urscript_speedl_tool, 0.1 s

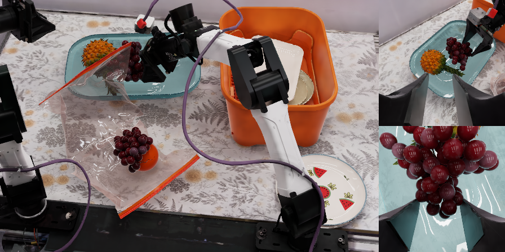R -113 1057 1151, -80 54 25, 29 -1 96, 61. L -335 855 1101, 73 19 66, 67 -2 -74, 34. Camera 1145, 0 74 67, 100 0 0

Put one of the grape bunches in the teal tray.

speedl(in_tool([-0.013, 0.000, 0.009, 0.00, 0.00, 0.00]), a=5) # right
rq_move(196) # right
speedl(in_tool([0.000, 0.000, 0.000, 0.00, 0.00, 0.00]), a=5) # left
rq_move(160) # left
